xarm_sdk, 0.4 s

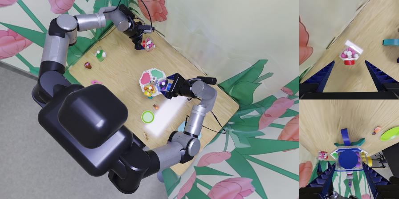R 383 -66 143, -19 58 -79, -95 -31 0, 82. L 520 220 86, 32 -39 -86, -77 -64 0, 102. Camera 157 -153 1235, 9 8 -99, 68 -73 0
right.set_servo_cartesian([383.0, -65.7, 142.5, 179.9, 37.4, -71.8])
right.set_gripper_position(674)
left.set_servo_cartesian([519.9, 219.8, 85.9, 180.0, -30.2, -50.2])
left.set_gripper_position(840)

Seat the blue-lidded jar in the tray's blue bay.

right.set_servo_cartesian([379.7, -56.2, 136.3, 179.9, 38.6, -71.8])
right.set_gripper_position(342)
left.set_servo_cartesian([519.8, 219.9, 85.7, 180.0, -30.2, -50.2])
left.set_gripper_position(849)
